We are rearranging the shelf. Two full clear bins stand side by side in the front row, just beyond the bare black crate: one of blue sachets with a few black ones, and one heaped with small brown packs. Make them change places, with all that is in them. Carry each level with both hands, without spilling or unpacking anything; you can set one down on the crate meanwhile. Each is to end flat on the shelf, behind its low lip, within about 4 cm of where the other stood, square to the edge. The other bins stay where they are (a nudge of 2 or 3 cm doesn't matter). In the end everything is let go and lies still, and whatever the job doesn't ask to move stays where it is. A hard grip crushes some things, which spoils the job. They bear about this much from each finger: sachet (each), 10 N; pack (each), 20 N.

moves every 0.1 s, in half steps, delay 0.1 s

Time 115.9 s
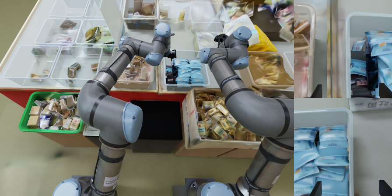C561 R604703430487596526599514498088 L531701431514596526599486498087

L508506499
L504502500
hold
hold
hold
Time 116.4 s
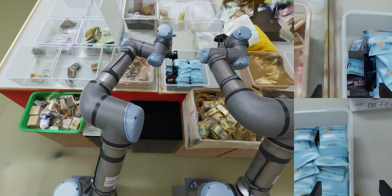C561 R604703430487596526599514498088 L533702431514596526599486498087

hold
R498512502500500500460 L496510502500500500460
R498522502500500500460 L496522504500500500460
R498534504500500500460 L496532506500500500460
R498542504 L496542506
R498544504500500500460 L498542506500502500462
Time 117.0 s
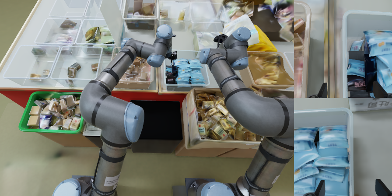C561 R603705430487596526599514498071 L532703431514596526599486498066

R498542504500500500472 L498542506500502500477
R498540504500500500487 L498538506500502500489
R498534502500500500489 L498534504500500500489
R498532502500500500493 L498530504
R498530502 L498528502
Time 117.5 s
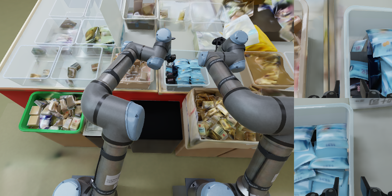C561 R603710431487596526599514498036 L532709432514596526599486498035

R500528500 L498526500
R500526500 L498524500
R500524500 L498524500
R500522500 L498522500
R500522500 L498520500
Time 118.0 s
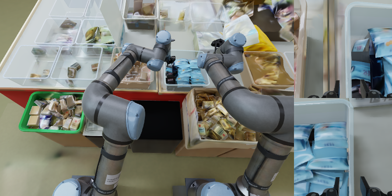C561 R603713431487596526599514498036 L532712433514596526599486498036

R500520500 L498518500
R500518500 L498516500
R500518498 L498516498
R500516498 L498514498
R500516498 L498514498
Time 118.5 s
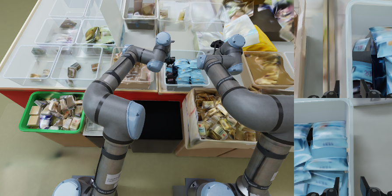C561 R603715431487596526599514498036 L532714433514596526599486498036

R500514500 L498512500
R500514500 L498512500
R500514500 L498512500
R500514500 L498512500
R500514500 L498512498
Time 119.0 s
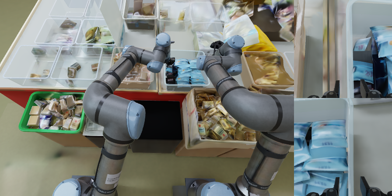C561 R603717431487596526599514498036 L532715433514596526599486498036

R500514498 L498512498
R500514498 L498512498
R500514498 L498512500
R500512500 L498512500
R500510500 L498510500
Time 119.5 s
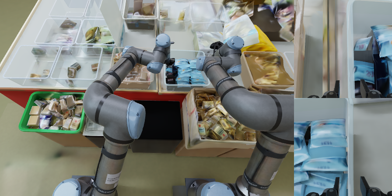C561 R603718431487596526599514498036 L532717433514596526599486498036

R500508500 L498508500
R500506500 L498506498
R500506500 L498504498
R500504500 L498504498
hold
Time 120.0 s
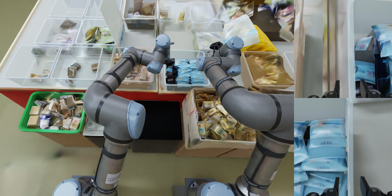C561 R603719431487596526599514498036 L532718433514596526599486498036

hold
hold
hold
hold
R500500500500500500464 L500498502500500500464
R500498500500500500464 L500498502500500500464
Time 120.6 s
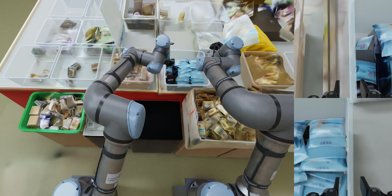C561 R603719431487596526599514498036 L532718432514596526599486498036

R500498500500500500464 L500496502500500500464
L500496500
R500498500500500500473 L500498500500502500478
R500498500500500500488 L502498500500502500489
R498486500500500500489 L502486500500502500489
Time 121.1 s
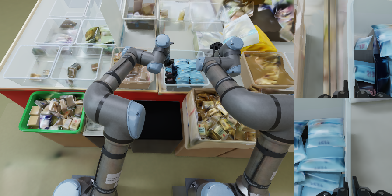C561 R603719431487596526599514498011 L532718433514596526599487498011

R498474500500500500489 L502476500500500500489
R498462500500500500489 L502464500
R500450502 L502452500
R498444502 L502444500
R498444502 L502444500
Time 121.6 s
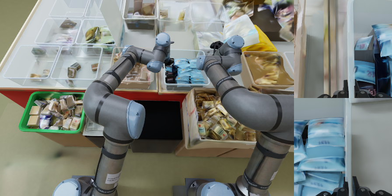C561 R603717431487596525599514498011 L532715433513596525599487498011

R500456502 L502456500
R500468502 L502466502
R500478502 L502478502
R500484502 L502484502
R500488502 L502486502
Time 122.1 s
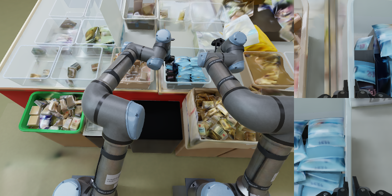C561 R603712431487596525599514498011 L532711433513596525599487498011

R500490504 L502488500
R500494502 L502490500
L502492500
L502496500
hold
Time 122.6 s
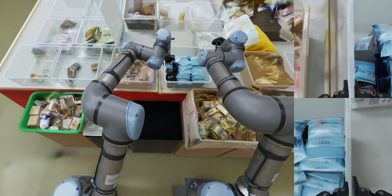C561 R603710431487596526599514498011 L532709433513596526599487498011

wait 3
R498504500
R498504498
R498504498
R498504498
R498504498
R498492498 L500490498
R498480498 L500478498
R498468498 L500468498
R498456500 L500458500
R498452500 L500454500
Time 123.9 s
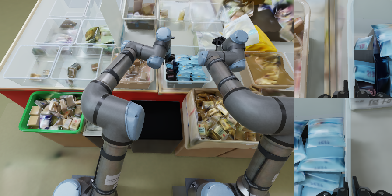C561 R603708431487596526599514498011 L532707433514596526599487498011

R498450500 L500452500
R498450500 L500452500
R498450500 L500452500
R498450496 L500452496
R498450494 L500452494
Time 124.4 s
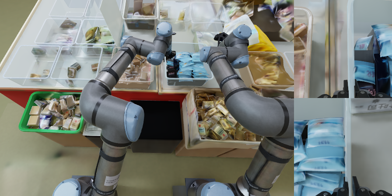C561 R603701431487596526599514498011 L532700433514596526599487498011

R497450492 L499452492
R495452490 L497454490
R495452486 L497456486
R493454483 L495456482
R492456479 L494458478
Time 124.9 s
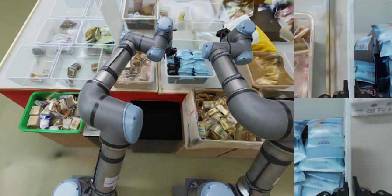C561 R603694430487596526599514498011 L532692431514596526599486498011

R490460475 L494462474
R489464469 L491466469
R489472463 L491476463
R487478459 L489482459
R486482455 L489486457
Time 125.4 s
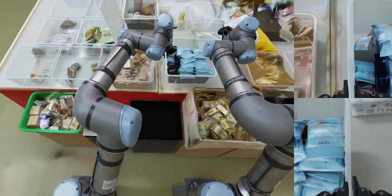C561 R602688426487596526599514498011 L531686428514596526599486498011

R486488453 L488492455
R486492453 L488496453
R486496453 L488498453
R484498451 L488502451
R484500451 L488502451
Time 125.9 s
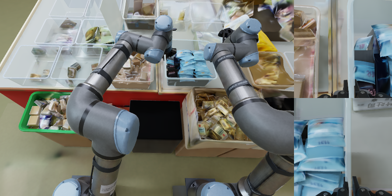C561 R600686419487596526599514498011 L529684421514596526599486498011

R484500451 L488504451
R484500451 L488504451
R486500453 L488504453
R486500453 L488504453
R486502453 L488504453
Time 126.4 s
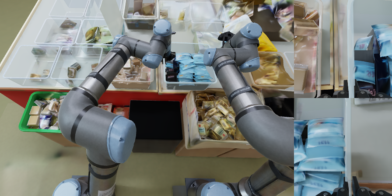C561 R599686412487596526599514498011 L527684414514596526599486498011

R486502451 L488504451
R484502451 L488504451
R484502451 L488504451
R484500451 L488504451
R486500451 L488504451
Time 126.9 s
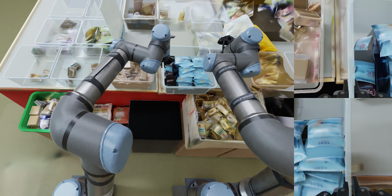C561 R597686405487596526599514498011 L525684407514596526599486498011

R486500453 L488504453
R486502453 L488504453
R486502453 L488504453
R484502451 L488504451
R484502451 L488504451
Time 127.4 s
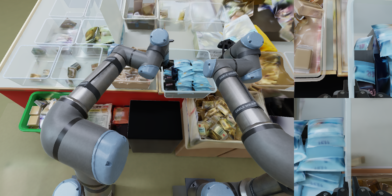C561 R595686398487596526599514498011 L524684399514596526599486498011

R484502451 L488504451
R486502451 L488504451
R486502451 L488504451
R486502453 L488504453
R486502453 L488504453
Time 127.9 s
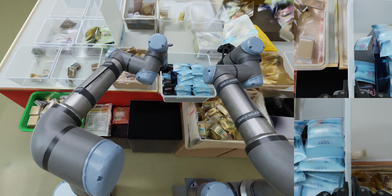C561 R593686391487596526599514498011 L522684392514596526599486498011

R486502453 L488504453
R486502451 L488504451
R486502451 L488504451
R486502451 L488504451
R486502451 L488504451
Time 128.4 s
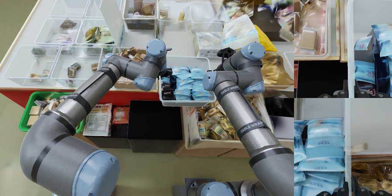C561 R591686383487596526599514498011 L520684385514596526599486498011

R486502451 L488504451
R486502453 L488504453
R484502453 L488504453
R484502453 L486504453
R482502453 L486504453
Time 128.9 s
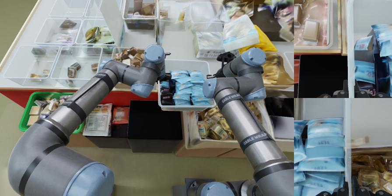C561 R590686376487596526599514498011 L518684378514596526599486498011

R482502453 L486504453
R480502453 L484504453
R478502454 L480504455
R476502456 L478506456
R474502456 L478506456
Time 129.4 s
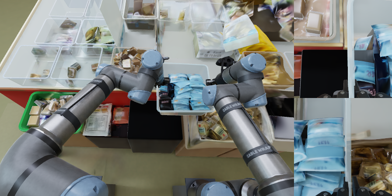C561 R587686369487596526599514498011 L516684371514596526599487498011

R471502458 L473506460
R467502462 L469506462
R463502465 L465504465
R461502465 L465504467
R459504467 L463508469
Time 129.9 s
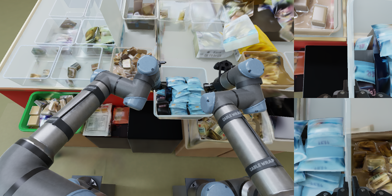C561 R583686364487596526599514498011 L512684365513596526599487498011

R459506469 L462510471
R460510471 L462512473
R460514473 L462518475
R460520475 L462522477
R462526481 L464528481
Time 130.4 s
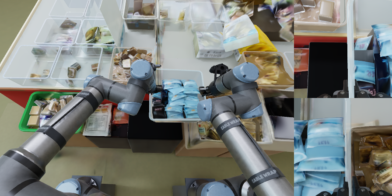C561 R577686359487596526599514498011 L506685361513596526599487498011

R465532483 L467534485
R467536487 L469538488
R469540490 L473542490
R471542492 L473544492
R471544494 L475546494
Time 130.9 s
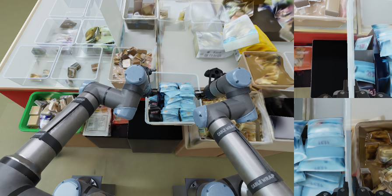C561 R572691357487596526599514498011 L501689358513596526599487498011

R474546496 L476548496
R474546496 L476548496
R474546496 L478548496
R474546496 L478548496
R476546496 L478548496
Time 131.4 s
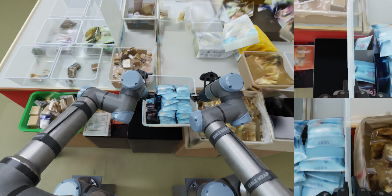C561 R569697356487596526599514498011 L497695358513595527599487498011

R476546496 L478548496
R474546496 L478550496
R474548496 L478550496
R474548496 L478550496
R474548496 L478550496
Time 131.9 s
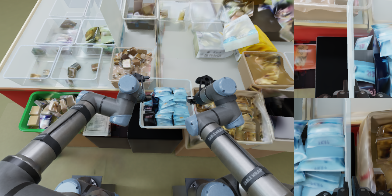C561 R565703356487596526599514498011 L494702357513595527599487498011

R474548496 L478550496
R474548496 L478550496
R476546496 L478550496
R476546496 L478550496
R475546494 L478550496
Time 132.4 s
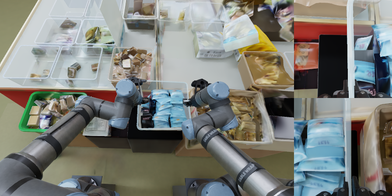C561 R562710355487596526599514498011 L490708357513595527599487498011

R473546494 L478550496
R473546494 L478550496
R474546496 L478550496
R474546496 L478550496
R474546496 L478550496
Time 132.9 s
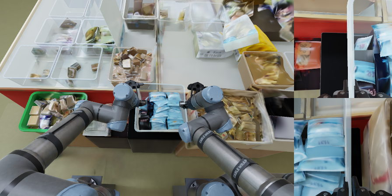C561 R558716355487596526599514498011 L487715356513595527599487498011

R474546496 L477548494
R474546496 L477548494
R474546496 L477548494
R476546496 L477550494
R475546494 L477550494
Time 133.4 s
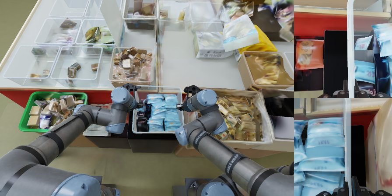C561 R555723354487596526599514498011 L483721356513595527599487498011

R475546494 L477550494
R473546494 L477550494
R474548496 L477550494
R476546496 L478550496
R476546496 L480550496
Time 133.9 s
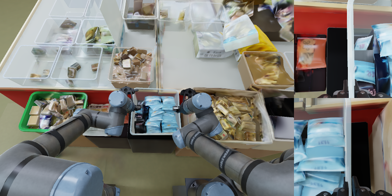C561 R551729354487596526599514498011 L480728355513595527599487498011

R476546496 L480550496
R478546496 L479550494
R478546496 L481548493
R480544496 L481546493
R480540496 L484544495
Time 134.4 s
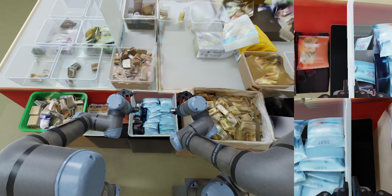C561 R548736353487596526599514498011 L477734355513595527599487498011

R482538495 L486540495
R486534497 L490538495
R488532497 L492536495
R492530497 L494534496
R492528499 L496532496
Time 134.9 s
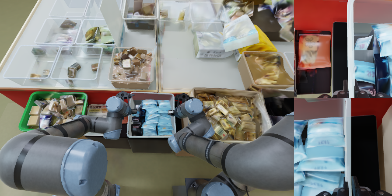C561 R546741353487596526599514498011 L474739355513595527599487498011

R494526498 L498530496
R494524498 L498526496
R494522498 L498524496
R494518498 L498522496
R496518498 L500520496
